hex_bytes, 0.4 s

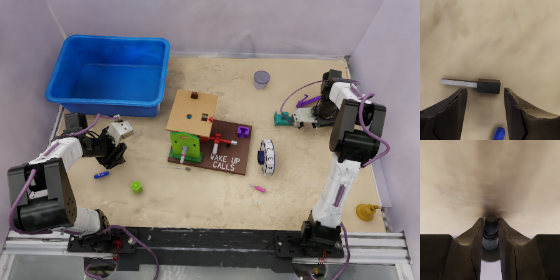R 466 948 583, 22 97 6, -15 -2 99, 16. L -294 928 438, 48 78 40, 63 1 -78, 44. Camera 963, 1 88 47, 100 -2 0

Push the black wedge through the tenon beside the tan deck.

800800800800800800FBF7E27EB83B7E27FD83B81B
